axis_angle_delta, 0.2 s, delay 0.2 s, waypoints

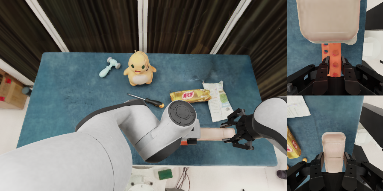R 334 -303 195, -2 38 -93, -100 -5 0, 41. L 318 -98 104, -2 -1 -100, -100 -3 2, 22. Camera 194 -9 831, 39 2 -92, 6 -100 0

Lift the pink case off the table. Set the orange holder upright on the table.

right position: 0.0 0.0 0.0; rotation: -0.42 0.06 -0.90 0.2; gripper: 0.1
left position: 0.6 -0.6 0.5; rotation: 0.44 -0.62 0.65 1.2; gripper: 0.0
